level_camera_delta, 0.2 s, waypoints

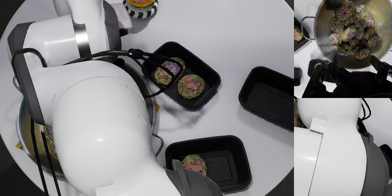R -112 904 529, 3 100 0, -90 3 43, 88. Camera 1105, 0 88 47, 100 0 0

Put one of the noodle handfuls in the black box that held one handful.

R491508501500504501500
